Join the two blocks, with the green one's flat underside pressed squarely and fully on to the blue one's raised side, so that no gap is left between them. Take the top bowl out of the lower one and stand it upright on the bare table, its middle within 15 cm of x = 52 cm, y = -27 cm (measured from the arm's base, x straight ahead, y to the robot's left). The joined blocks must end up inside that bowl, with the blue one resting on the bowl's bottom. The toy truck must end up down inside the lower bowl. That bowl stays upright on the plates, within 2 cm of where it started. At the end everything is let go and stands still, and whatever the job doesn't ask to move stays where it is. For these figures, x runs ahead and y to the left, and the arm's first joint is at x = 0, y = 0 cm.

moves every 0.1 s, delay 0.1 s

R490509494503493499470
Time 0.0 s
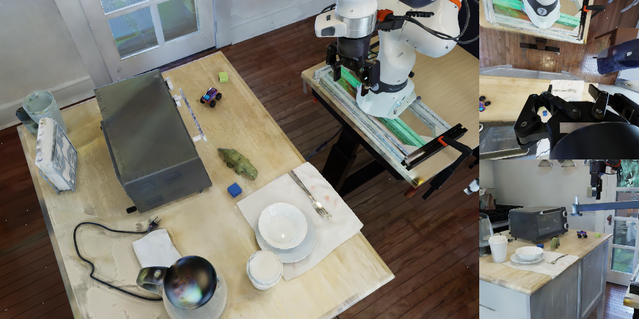C558 R576679418517597485560478423088e659598499

R479517488506486499470
R469525482509479499473
R460528477511476499482
R467521481509482499491
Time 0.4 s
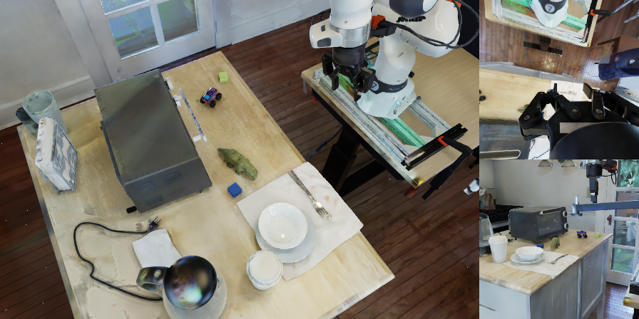C558 R573684416519598491569480430062e653594495

R465521479509482499500
R463521479509480500500
R469515483507484500500
R467518481508483500500
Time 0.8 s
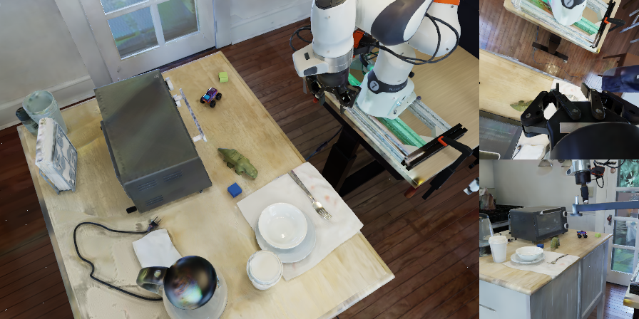C558 R565691411521598504580484442058e638588483

R464520480509480501500
R469515483507484502500
R467518480507482501500
R464521478508480501500
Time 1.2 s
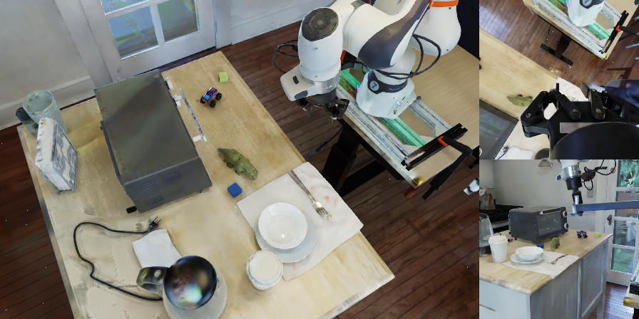C558 R558697407520597514589488455058e627586472

R470516482506484502500
R467519479507483502500
R464522478508480502500
R469516482506484502500
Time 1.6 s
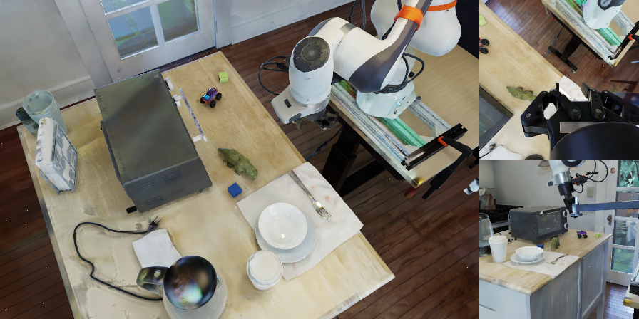C558 R551702403517596525595491470058e618587463

R467519479507483502500
R464521478507480502500
R469516481506484502500
R467519479506483503500
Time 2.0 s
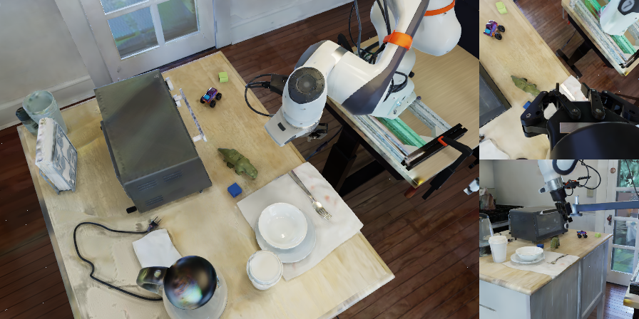C558 R544708400512594533598493484058e611589455

R464522478507481503500
R469517481506484503500
R467520478506482503500
R464522477507480503500
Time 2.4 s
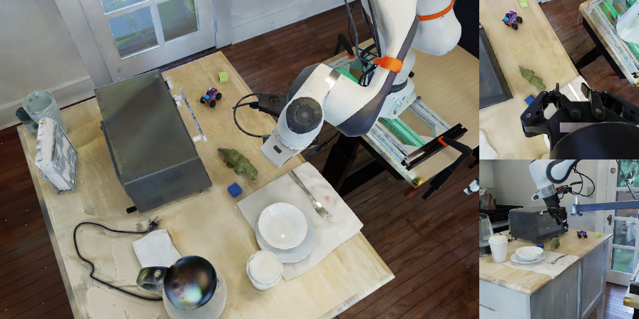C558 R536715395503591542600496502058e603594446

R469517480505484503500
R467519478506483503500
R464521476507481504500
R469516479505484503500
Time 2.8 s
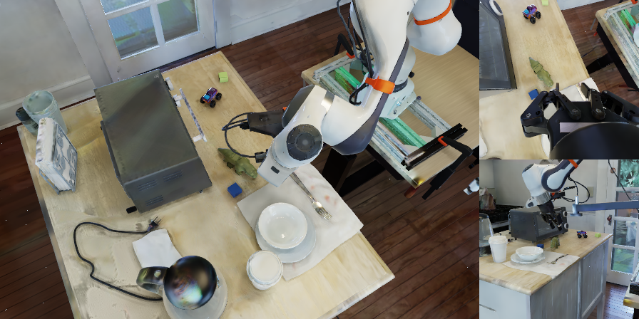C558 R528721391493588547598497519058e598599439

R468520477505482503500
R464522476506480504500
R469517480505484504500
R469518479505484504500
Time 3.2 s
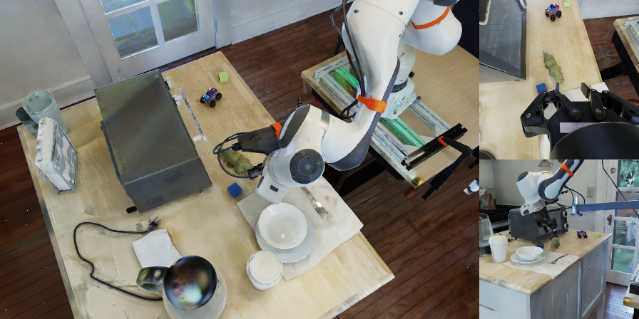C558 R521726387484585550594498533058e594604433

R468517479505484504500
R468516480505484504500
R475511484503488503500
R477509485502489503500
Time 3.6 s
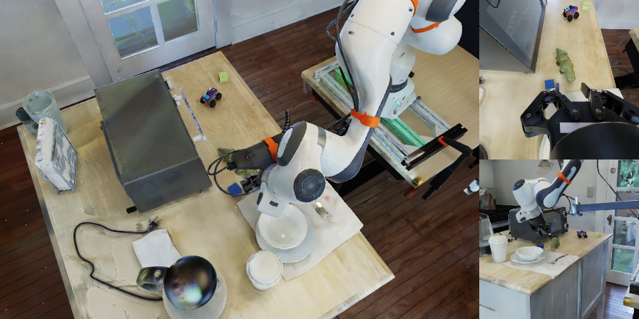C558 R514732382473581552588498548058e590610427

R478507487502490503500
R479506487502491503500
R481505488502492503500
R483505489501492503500
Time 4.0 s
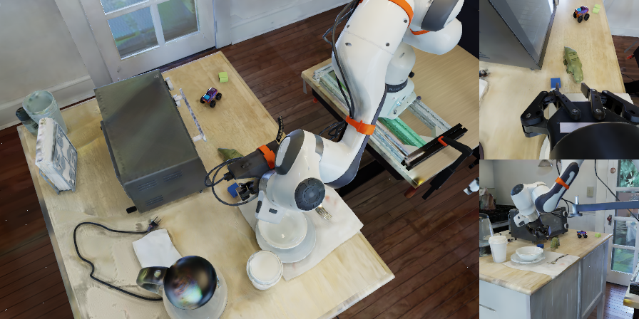C558 R510735380468579552584498555058e589613425

R483504489501493503500
R484504490501493503500
R484503490501493503500
R486503491501494502500
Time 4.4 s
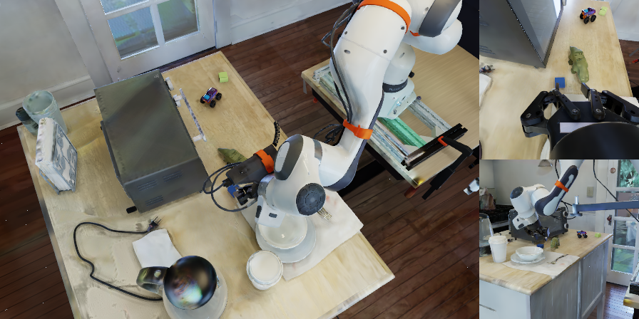C558 R508737379464578551581499559058e588615423

R488501492500496502500
R490499493500497502500
R491498494500497502500
R491497494500497501500
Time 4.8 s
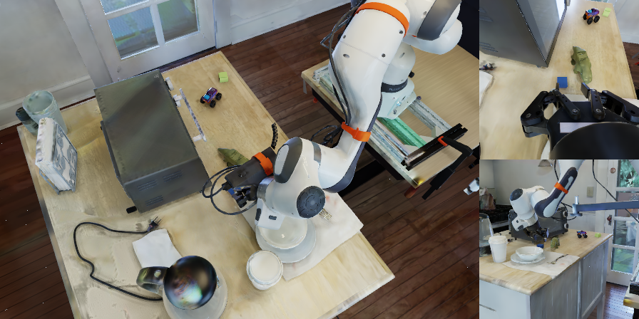C558 R506739378462577551579499561058e588616422

R492498494
R493498495
R495499497
R498500499
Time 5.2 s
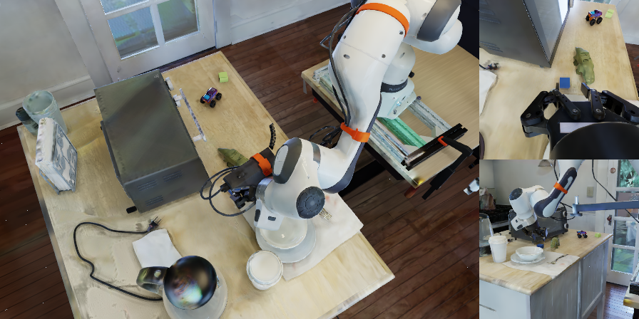C558 R504738377460577550578499563058e588616422

hold
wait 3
R496509503499502500500
R492517505
R491519506499503500500
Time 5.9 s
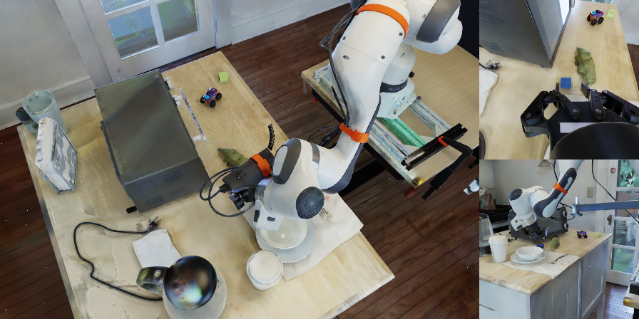C558 R504739377460577550577499563058e587617421

R491521506500503500500
R492519505499503501500
R493517504499503501500
R494514503498503501500
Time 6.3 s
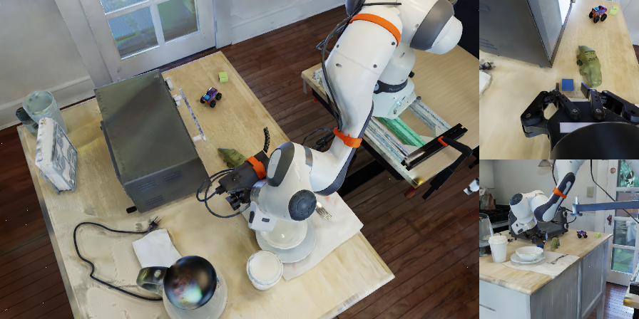C558 R501744379460576551578498563058e586620420

R495511503498503501500
R496510503498503501500
R496510503498503501500
R496510504
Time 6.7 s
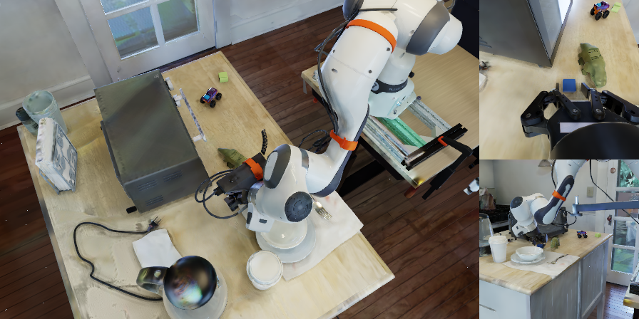C558 R500747380461576551578499562058e585622419

R496509504
R497507503
R498504502
R499503501
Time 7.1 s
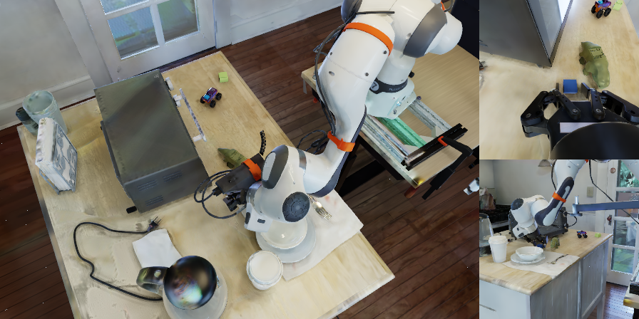C558 R499749380461576551578499562058e584623419

hold
hold
hold
hold
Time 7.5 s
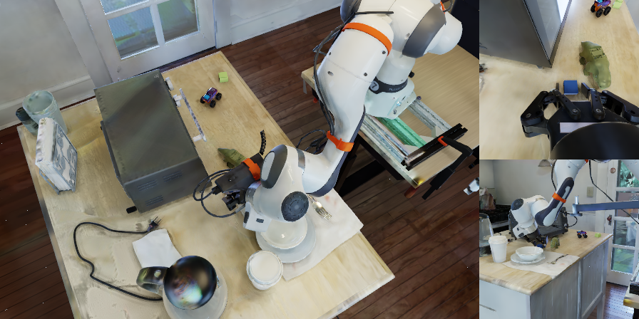C558 R499750381461576551579500561058e583623419

R501501499
hold
hold
hold
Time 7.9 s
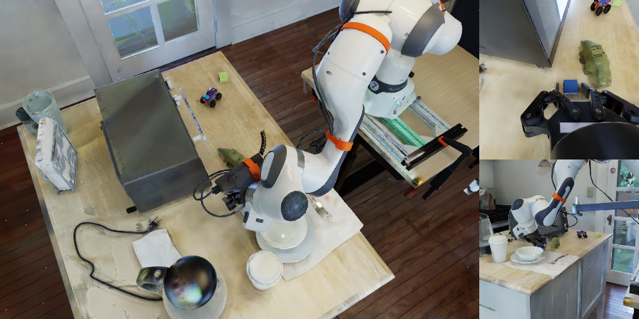C558 R499750381461577551580500560058e583624419

hold
hold
R500499500501500500460
R500499500501500500460
R500499500501500500460
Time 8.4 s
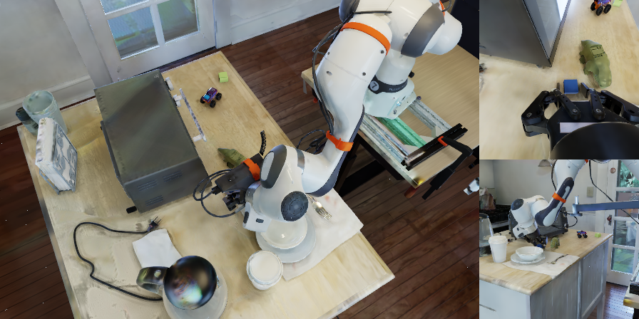C558 R499750380461577551580500560050e583624419

R501499501501500500460
R501499501501500500464
R501499501501500500469
R501499501501500500469
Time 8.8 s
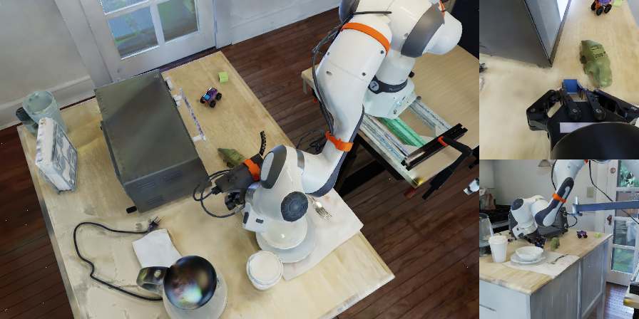C558 R499750380461577551580501560032e583624419

R501499501501500500469
hold
hold
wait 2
R501477500494500495490
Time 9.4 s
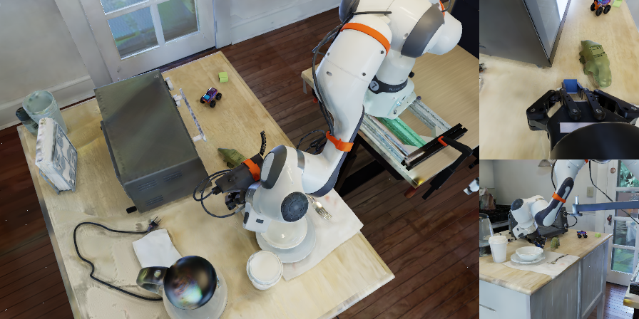C558 R499750381461577551580500560032e583624419

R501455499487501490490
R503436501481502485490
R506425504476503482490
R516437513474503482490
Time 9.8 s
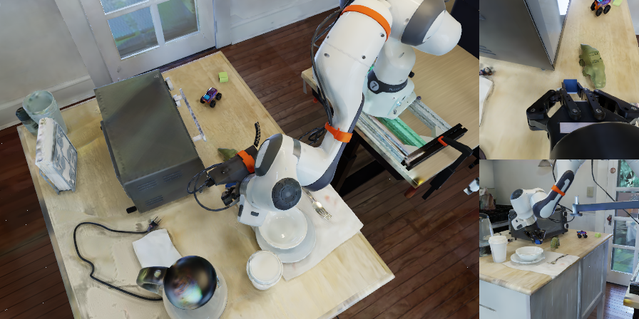C558 R498740379468584545581499559030e583618425

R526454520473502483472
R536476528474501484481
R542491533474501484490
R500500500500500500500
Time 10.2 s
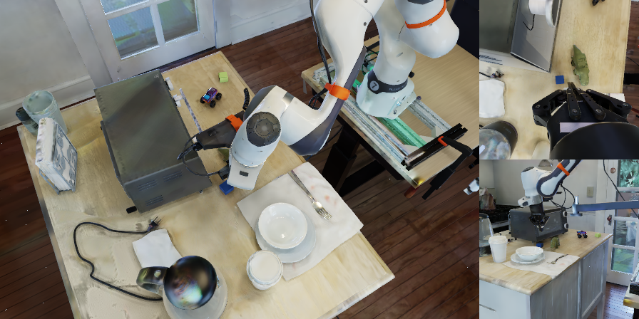C558 R501726384486596524583498556002e586605439

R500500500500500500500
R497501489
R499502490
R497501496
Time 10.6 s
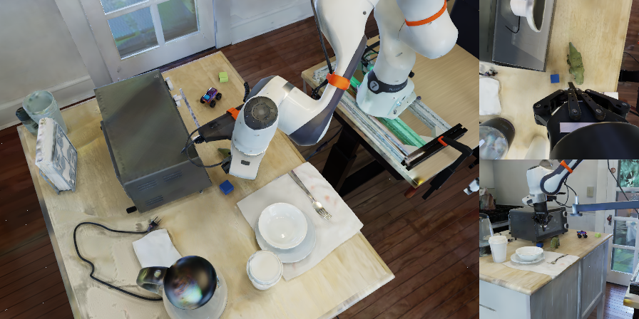C558 R503726385488597521582497557000e587603443

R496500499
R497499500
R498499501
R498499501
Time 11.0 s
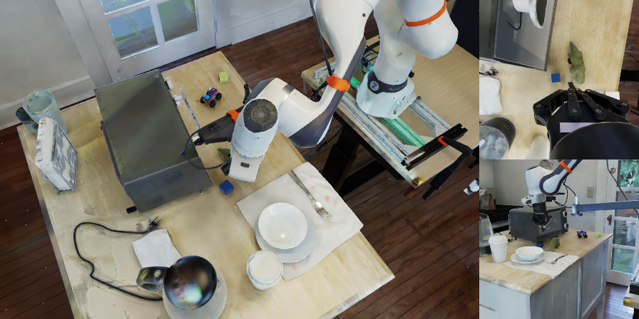C558 R503726384488597521582498556000e586603442

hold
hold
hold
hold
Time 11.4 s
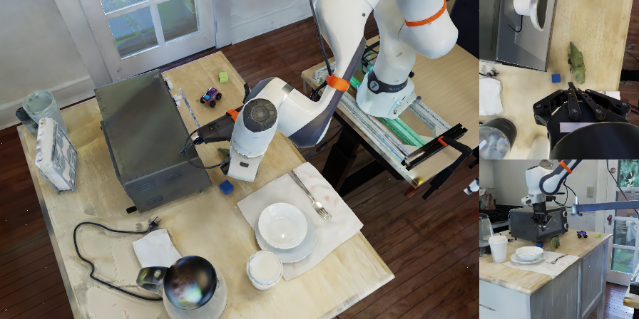C558 R502726385488597521583498556000e586604442

hold
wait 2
R498507496506499505540
R495514493512497510540
R494520488517496514540
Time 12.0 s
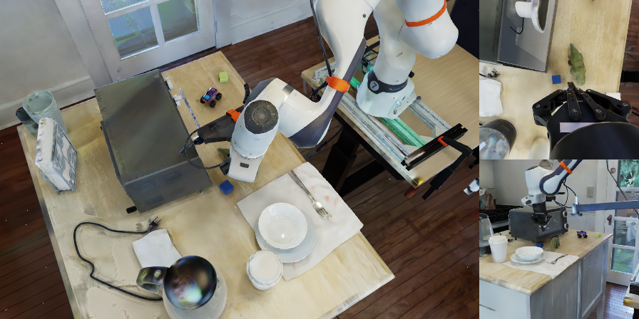C558 R502726385485596525583498556007e586604440

R493524484519496515540
R491523485518497514538
R489521487516498513529
R488517490514498511521
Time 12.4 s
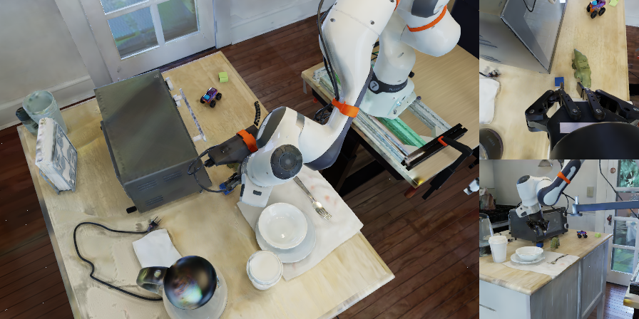C558 R501732382470586541580499560042e586610431

R490511494509499507512
R491508495507499506500
R492507496506499505500
R493507496507499506500
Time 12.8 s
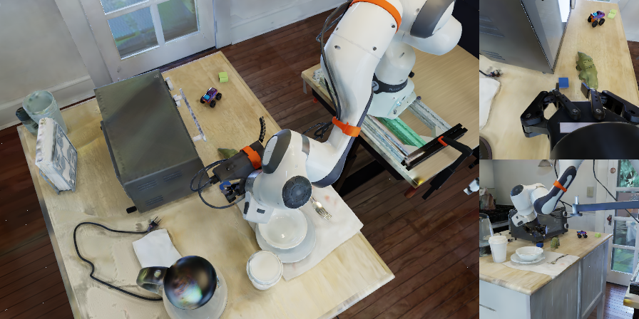C558 R499736380461578549579500562058e586616424

R496509495507499506500
R497510494507499506500
R497509495506499504500
R498507497504500502500
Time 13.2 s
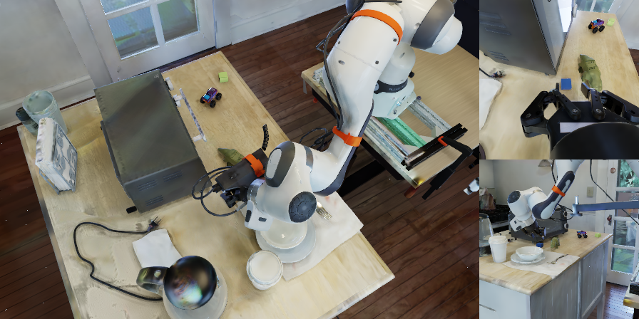C558 R497738378456571554578500563058e586620420

R498504499
R498502500
R498501501
hold
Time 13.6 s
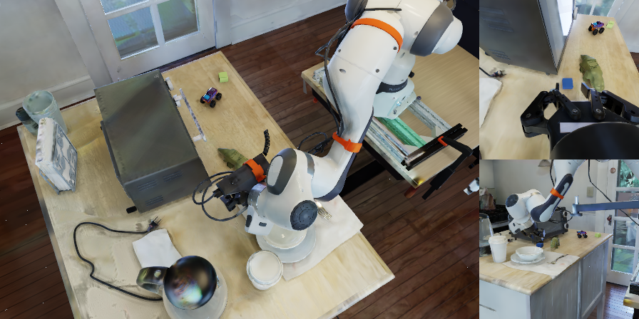C558 R497738378455569556578500563058e586622418

R501502501
R501503500
R501502500
hold
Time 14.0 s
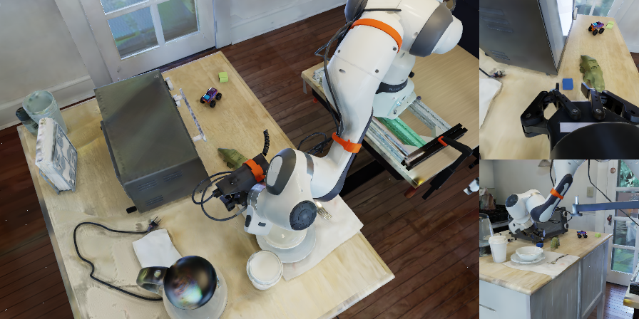C558 R497739378455569556578500563058e586622418

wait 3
R498509504
R495516508
R493520511500499499500
R491521510
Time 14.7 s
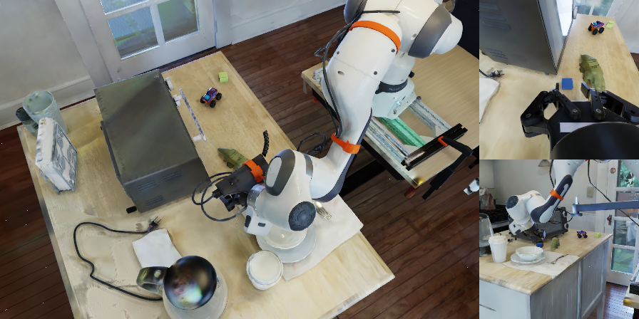C558 R497741379455569557578499562058e585623417

R491516506
R491514503497498501500
R492512501497498501500
R492512500497498501500
